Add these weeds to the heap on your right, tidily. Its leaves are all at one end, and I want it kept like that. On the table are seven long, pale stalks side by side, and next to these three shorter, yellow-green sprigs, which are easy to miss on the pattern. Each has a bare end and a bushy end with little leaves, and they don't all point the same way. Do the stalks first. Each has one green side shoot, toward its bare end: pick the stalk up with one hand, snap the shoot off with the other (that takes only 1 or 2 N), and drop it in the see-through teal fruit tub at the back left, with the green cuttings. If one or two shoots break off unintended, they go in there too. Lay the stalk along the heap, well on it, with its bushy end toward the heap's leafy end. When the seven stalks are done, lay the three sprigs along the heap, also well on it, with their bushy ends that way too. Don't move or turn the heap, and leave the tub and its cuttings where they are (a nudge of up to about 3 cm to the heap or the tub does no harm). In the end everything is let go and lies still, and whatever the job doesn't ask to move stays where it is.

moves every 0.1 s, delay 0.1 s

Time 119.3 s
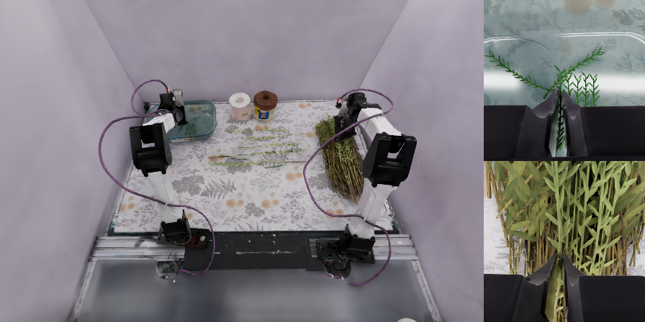C559 R605698399499592540600500503006 L419698433495565576600500506005

hold
R500499500500500500521 L500501499499500500519
R500499500500500500521 L500501499499500500519
R500500500500500500518 L500501499499500500517
L500502499
L500503498
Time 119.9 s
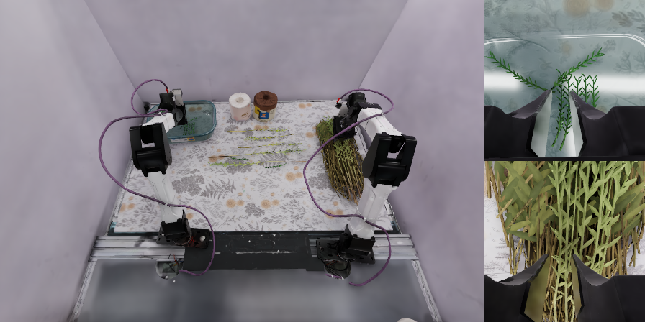C559 R605698399499592540600500503026 L419698433495564576600500506022

L500502498
L500502498
R499488500 L500491499
R499476500 L500480500
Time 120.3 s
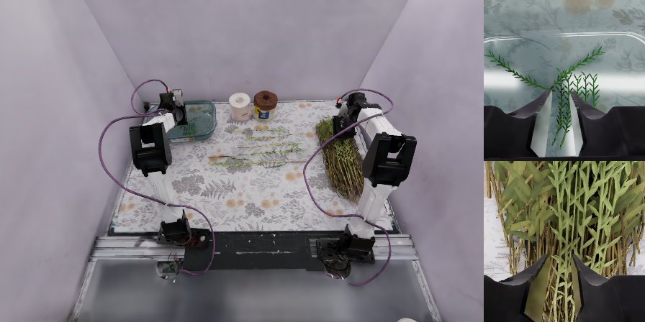C559 R605698399499592540600500503026 L419698433495565576600500506022

R484461496500497500500 L500458500
R469449493501493500500 L500441500
R443458483501485500500 L501423497
R421464476501477500500 L501408493502502501500
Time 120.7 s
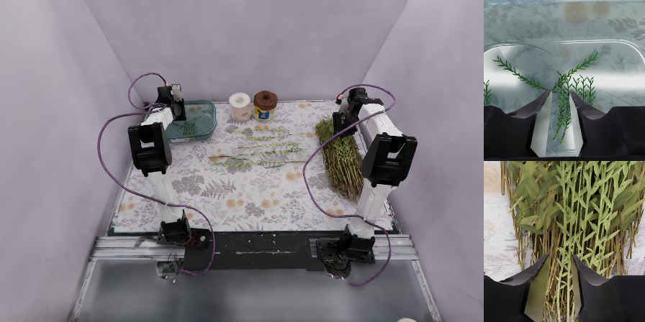C559 R602692399498592538600500506026 L419690435496566575600500506022

R410471472503470501500 L504404476503505500500
R409480471503465501500 L507407459504508500500
R412488471502461501500 L512433433503512499500
R414491474503459501500 L514454418503514499500
